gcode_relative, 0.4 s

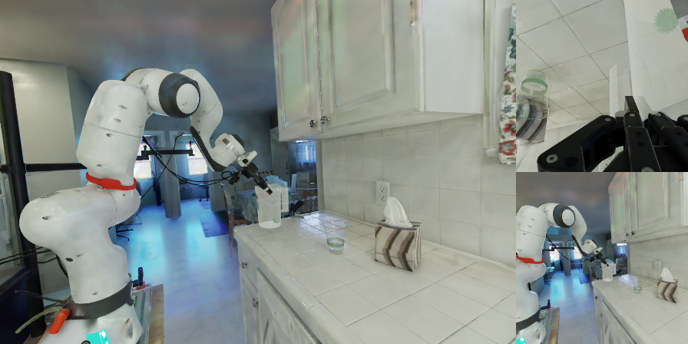R 618 261 219, 57 -27 -78, 46 89 3, 6. Camera 141 -602 388, 44 90 -7, 89 -44 -7

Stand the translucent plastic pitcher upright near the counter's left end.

G91 G1 X0.4 Y1.4 Z-12.4 A-0.2 B-0.3 C0.2 S0.0
